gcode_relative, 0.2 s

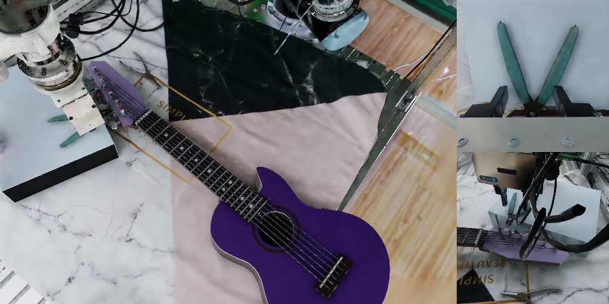R 610 -124 82, -5 2 -100, -31 -95 0, 50. Camera 795 335 758, -40 -24 -88, -61 79 6

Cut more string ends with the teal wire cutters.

G91 G1 X0.2 Y2.3 Z0.0 A0.0 B0.0 C0.0 S49.6
